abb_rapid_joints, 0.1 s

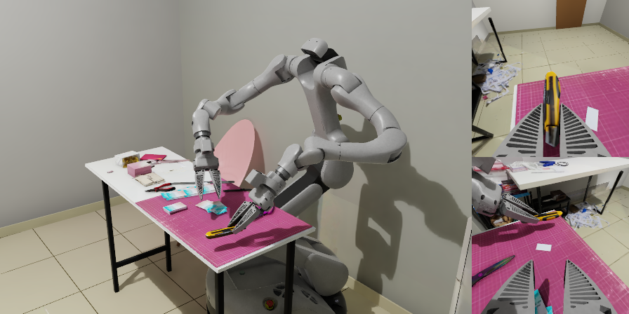R joints -20 -26 -60 -95 28 -49 40, 521 162 105, 11 70 -70, 99 -16 -1, 58. L joints 104 55 -14 -130 -78 37 40, 498 366 67, 74 7 -67, 9 -100 -1, 28. Camera 982 1679 841, -33 -88 -34, -94 35 0
T_ROB_R: MoveAbsJ [-20.4,-25.8,-60.2,-94.7,27.7,-49.1,39.6], vmax, fine, tool0;
T_ROB_R: g_MoveTo 58.2;
T_ROB_L: MoveAbsJ [103.5,55.5,-14.5,-130.5,-78.2,37.0,39.7], vmax, fine, tool0;
T_ROB_L: g_MoveTo 28.2;

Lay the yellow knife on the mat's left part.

T_ROB_R: MoveAbsJ [-21.1,-21.0,-60.6,-92.6,27.3,-52.2,35.6], vmax, fine, tool0;
T_ROB_R: g_MoveTo 60.4;
T_ROB_L: MoveAbsJ [104.4,51.5,-14.1,-131.2,-78.9,34.9,46.6], vmax, fine, tool0;
T_ROB_L: g_MoveTo 17.1;
